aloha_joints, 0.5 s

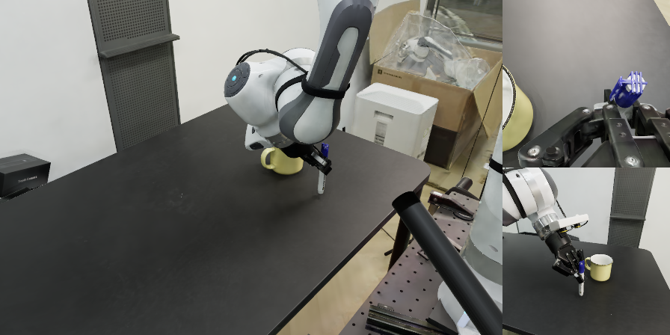R joints 15 16 -17 -141 -48 132 -32, 397 -138 80, -21 -63 -75, -95 32 0, 15. Camera -18 611 624, 54 -64 -54, -76 -65 0
[0.267, 0.285, -0.291, -2.458, -0.838, 2.296, -0.553, 0.17]

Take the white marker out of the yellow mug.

[0.263, 0.318, -0.289, -2.442, -0.833, 2.310, -0.552, 0.63]
